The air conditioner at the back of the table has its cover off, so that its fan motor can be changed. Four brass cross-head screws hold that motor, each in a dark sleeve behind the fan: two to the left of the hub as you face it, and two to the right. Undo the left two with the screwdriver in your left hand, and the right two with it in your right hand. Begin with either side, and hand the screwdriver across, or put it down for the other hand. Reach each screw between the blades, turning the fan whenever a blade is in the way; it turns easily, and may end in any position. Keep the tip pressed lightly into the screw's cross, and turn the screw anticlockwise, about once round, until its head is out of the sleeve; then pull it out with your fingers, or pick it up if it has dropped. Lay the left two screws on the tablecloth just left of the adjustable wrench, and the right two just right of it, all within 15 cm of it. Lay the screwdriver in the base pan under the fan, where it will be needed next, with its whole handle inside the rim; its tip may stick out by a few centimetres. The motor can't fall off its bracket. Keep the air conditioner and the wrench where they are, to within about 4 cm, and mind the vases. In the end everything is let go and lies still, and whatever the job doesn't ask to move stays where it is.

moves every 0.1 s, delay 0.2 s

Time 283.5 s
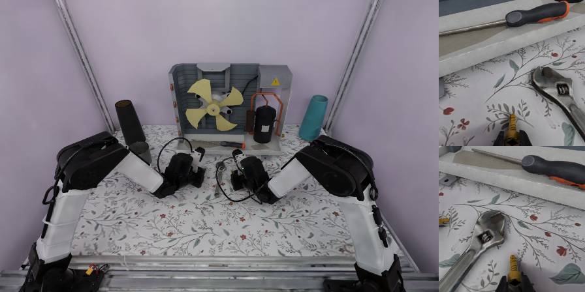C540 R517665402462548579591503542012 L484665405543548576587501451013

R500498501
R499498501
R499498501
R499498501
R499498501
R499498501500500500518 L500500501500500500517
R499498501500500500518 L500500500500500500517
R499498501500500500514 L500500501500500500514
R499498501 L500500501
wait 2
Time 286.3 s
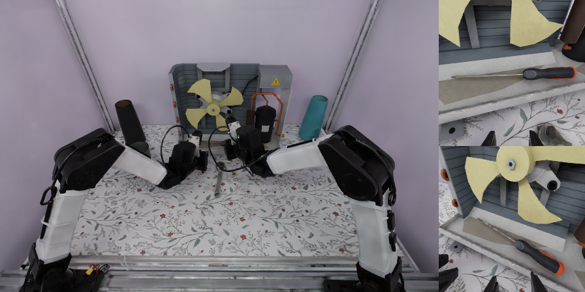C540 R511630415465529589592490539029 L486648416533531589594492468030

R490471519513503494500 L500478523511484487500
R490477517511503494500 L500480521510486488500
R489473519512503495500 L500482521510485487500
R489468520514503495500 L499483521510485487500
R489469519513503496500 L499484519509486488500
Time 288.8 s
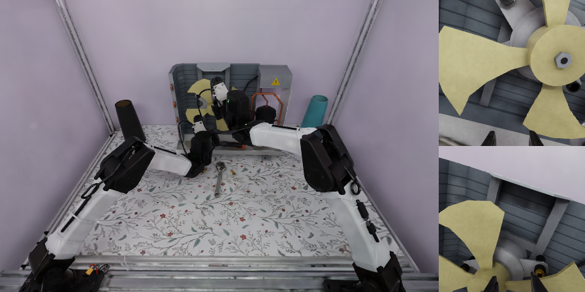C540 R502597441473495596592469525029 L489636441504499600594467496030

R500503501 L499503501
hold
R500498500 L502499499
R500498499 L502498499
R500498500 L502498499
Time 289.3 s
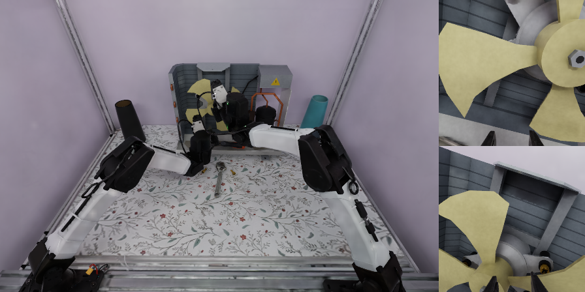C540 R502600441472497596591468526029 L488638443503501600595468498030

L501498499
L501499499
L501499499
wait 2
R500495503501502500500 L501505502
R501492506503504500500 L501510505
R502493511502504500500 L502514511
R502500514501504499500 L501516514
R503505517499503497500 L500511518
R505508520499503497500 L497506520
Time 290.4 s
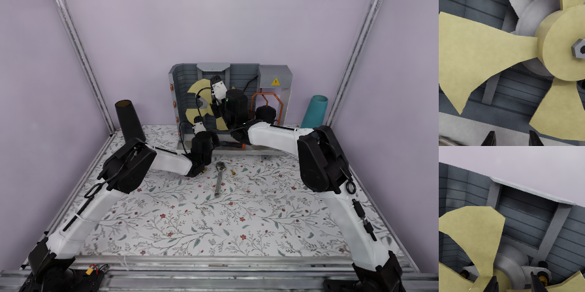C540 R501595443472493596592470524029 L489640444503501600595468497030

R506509521498503496500 L495501522
R505508520498502497500 L495500522500500500500
R504509518498501496500 L496502520
R502509516498501496500 L497504519
R500509514498500496500 L498502516
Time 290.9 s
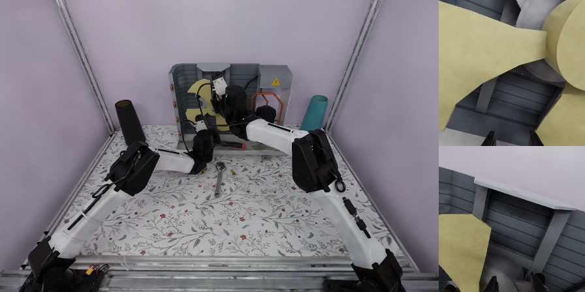C540 R502595451475492597593470521029 L490641451503499600594466496030

R499509512498500496500 L498498514
R503512508497504497500 L493490511
R508514505497509497500 L488483509
R512516503497513497500 L483485506
R515516501497516497500 L480482505
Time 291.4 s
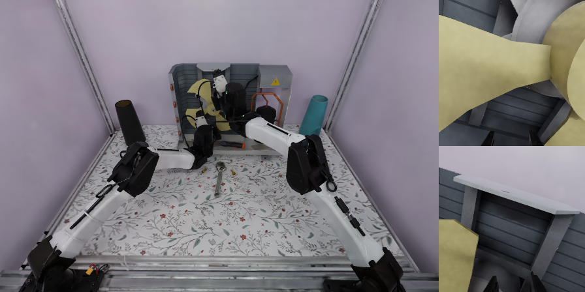C540 R503595455477492597593470520029 L490640455504499600594467496030

R515518500498517498500 L480476503
R517519500498517498500 L481465502
R517521500498518498500 L483456501504500497500
R516521499498518498500 L484453500504500497500
R515520499499514498500 L484454500504499497500
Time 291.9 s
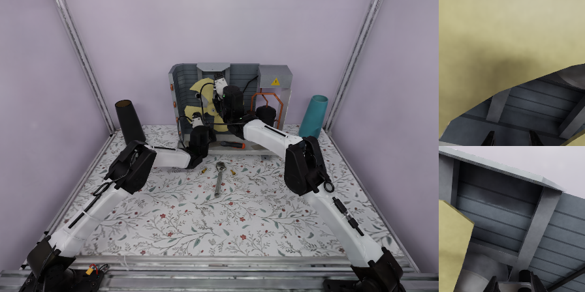C540 R508599456491494599595470507029 L485644457504504600595470498030

R515518499500510499500 L484457500504499497500
R511512498500506499500 L487462500504499497500
R508513497500504499500 L488467500504500498500
R507506496 L488471500504500498500
R506500496 L489472500503500498500
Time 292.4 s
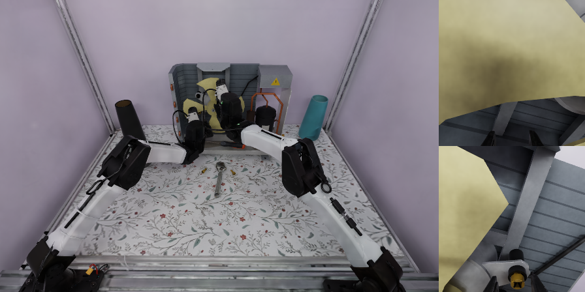C540 R511606457502496600595468497029 L481638457504503600595469498030

R506496497 L492472501503500498500
R506492499 L495473502503500498500
R506491501 L497473503503500498500
R506491502 L496472504503500498500
R506491503 L497470505503500498500
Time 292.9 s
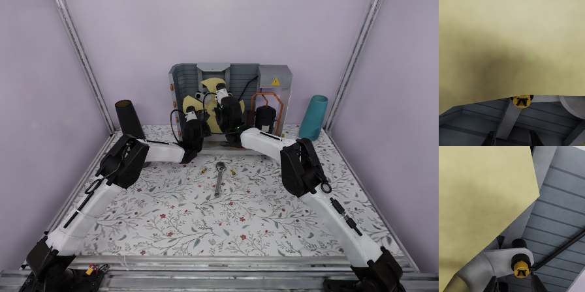C540 R512609457503496600595468496029 L480637458503503600595469498030

R505494503 L496471505503500498500
R504502503 L495474505503499498500
R502509502498501497500 L494477504503499499500
R502512502497501497500 L494479503
R502511501497502497500 L494481502
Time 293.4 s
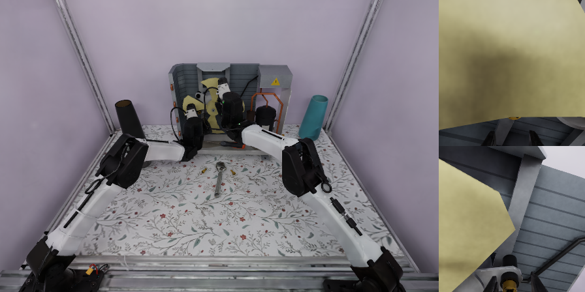C540 R513604457503493600595471495029 L480634459504502600595468497030

R502511501497502497500 L494482502
R502510501498502497500 L494482502
R501507501 L494482502
R501503500 L495483501
L498483500
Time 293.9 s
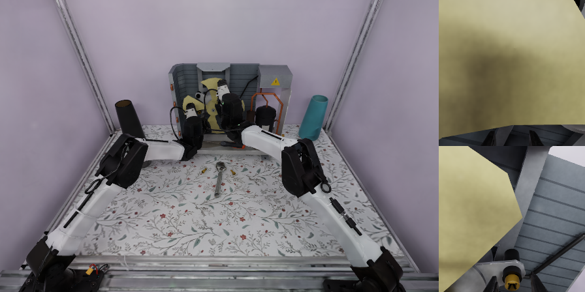C540 R513606458504495600595469495029 L480634459504502600595468497030

R501498500 L500484499
R500497500 L502487498
R500497500 L502493499
R500497500
R500497500 L502504499
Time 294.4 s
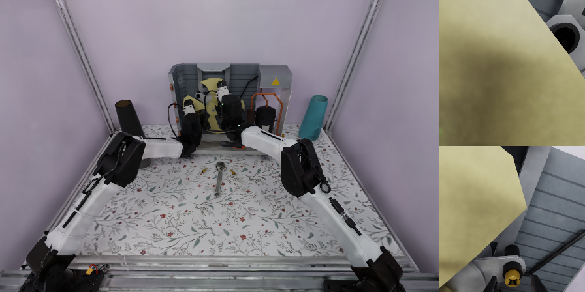C540 R513607458505495600594467494029 L478629460503500600594467497030

R500497500 L502505499
R500497500 L502505499
R500498500 L501504500
L501504500
L501504500
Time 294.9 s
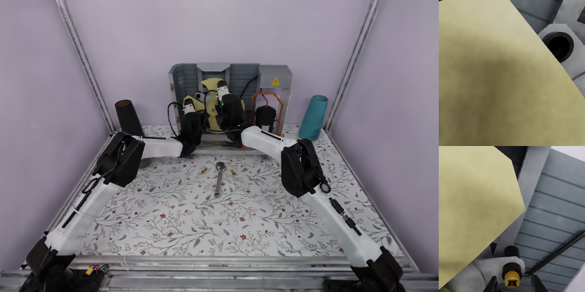C540 R513607458505495600594468494029 L478629460503500600595468497030

L501504500
L500504500
L500504500
R500500500500499500495 L500504500499500500495
R500500500500499500495 L501504500499500500495
R500500500500500500494 L500504500499500500494
R500500499500500500494 L500503500499500500494
R499500499500500500494 L500503500500500500494
R499500499500500500494 L500503500500500500494
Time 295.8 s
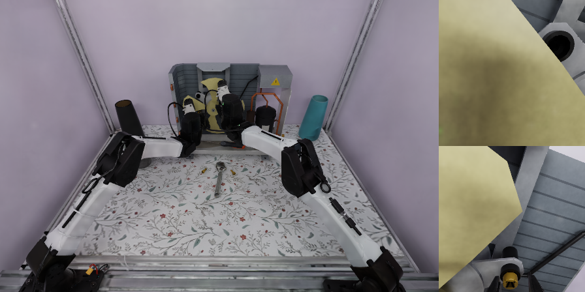C540 R513607458505495600594468494024 L478629460503500600595468497024

R499500499500500500494 L500502500500500500494
R499500499500500500494 L500502500500500499494
R500500499500500500494 L500502500500500499494
R501500499500501500495 L499502500500500500495
R502500500500501500495 L499502500500499500495
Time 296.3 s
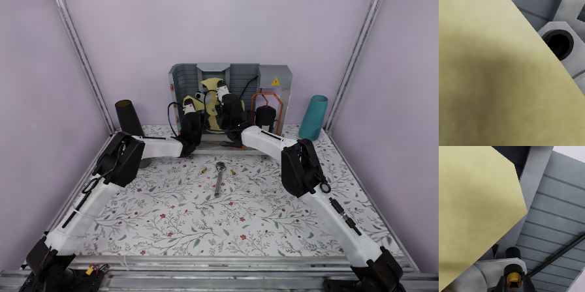C540 R513607458503495600594468495014 L479629460504500600595468497014

R502500500500501500495 L499502500500499499495
R502500500500501500495 L499502500500499499495
R502500500500501500507 L499502501500500500507
R502500500 L499502501
R502500500 L499502500
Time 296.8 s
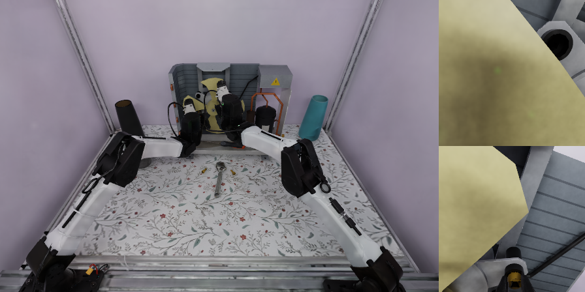C540 R513607458503495600595468495012 L479629460504500600595468496012

R502500500
hold
hold
hold
L500502500
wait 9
R501499498 L500500498
R501498497 L500500497
R501498494 L500500495
R501498492 L499499493
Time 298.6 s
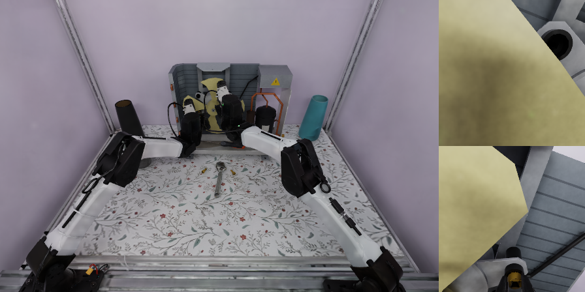C540 R513607458503494600595468495012 L479629460504499600594467496013

R501498491 L498499492
R501498491 L498499490497498501500
R501498491 L497499489496498502500
R501498490 L497500487496497502500
R500497492 L497499490496497503500
